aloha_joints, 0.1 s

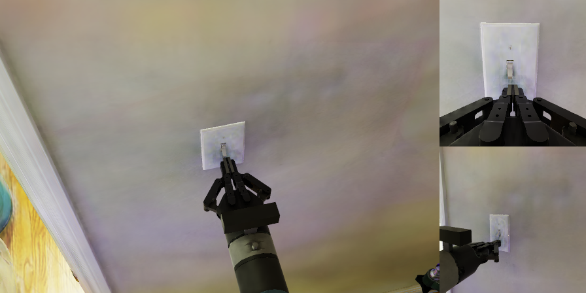R joints -210 -59 119 -240 -52 0, 674 -57 302, 99 14 -1, 14 -99 0, 1. Camera 154 7 1091, 59 -5 -81, -9 -100 0
[-3.663, -1.024, 2.071, -4.185, -0.912, 0.002, 0.02]

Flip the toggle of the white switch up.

[-3.663, -1.051, 2.075, -4.171, -0.909, 0.004, 0.00]
